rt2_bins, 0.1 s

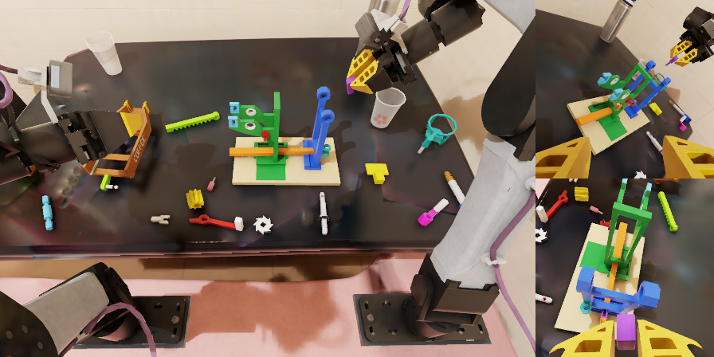R 364 -154 219, -1 78 -63, 96 18 20, 10. L 246 220 234, 62 -76 -18, -57 -60 55, 41. Camera -81 11 547, 57 -1 -82, -1 -100 0

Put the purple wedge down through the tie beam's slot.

0 128 119 119 136 135 119 255 128 128 128 128 128 128 141
